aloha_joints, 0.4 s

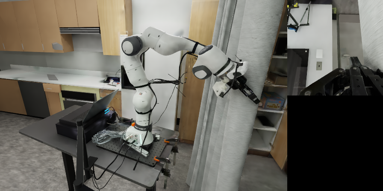R joints 11 -22 -16 -138 30 161 -44, -596 43 467, -73 -18 -67, 23 -97 1, 0. Camera -425 909 763, 40 -85 -35, -90 -43 0
[0.198, -0.377, -0.276, -2.404, 0.532, 2.818, -0.767, 0.00]

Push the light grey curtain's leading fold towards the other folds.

[0.152, -0.448, -0.115, -2.492, 0.458, 2.855, -0.607, 0.00]
